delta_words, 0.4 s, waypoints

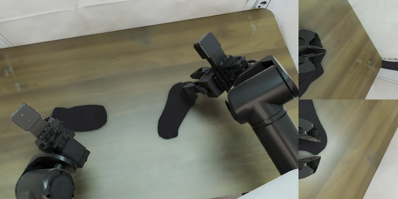R 120 824 418, -40 82 40, 69 -2 73, 33. L -308 841 281, -52 71 48, 61 -8 79, 9. Camera 880, 0 92 40, 100 0 0

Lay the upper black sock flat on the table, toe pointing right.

R left 1 down 9 cw 7 tipleft 1 open 1 L left 16 down 10 near 6 ccw 4 close 9
